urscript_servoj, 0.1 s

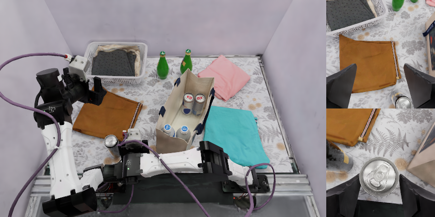R joints 92 130 115 -70 59 83, 118 154 133, 86 7 -50, 8 -100 2, 57. L joints 15 58 76 -50 33 18, 280 296 340, 83 -34 -44, -37 -93 2, 80. Camera -193 39 971, 52 0 -86, 0 -100 -1
servoj([1.5980, 2.2646, 2.0019, -1.2140, 1.0302, 1.4500]) # right
rq_move(86) # right
servoj([0.2569, 1.0150, 1.3280, -0.8656, 0.5708, 0.3059]) # left
rq_move(19) # left

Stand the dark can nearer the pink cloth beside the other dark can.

servoj([1.6035, 2.2624, 2.0001, -1.1967, 0.9959, 1.4506]) # right
rq_move(205) # right
rq_move(18) # left
